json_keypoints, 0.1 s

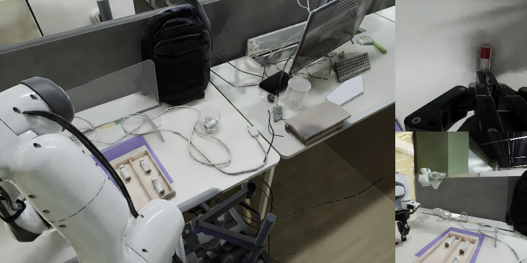R 386 172 19, -1 0 -100, 27 96 -1, 8. Camera -211 -25 981, 58 -33 -75, -50 -87 0
{"arm": {"points": [387.1, 172.2, 138.6, 382.6, 158.1, 18.7, 390.1, 185.2, 18.5]}}

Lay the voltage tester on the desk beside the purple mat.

{"arm": {"points": [385.6, 176.8, 139.6, 382.3, 167.4, 19.6, 388.2, 186.8, 19.6]}}
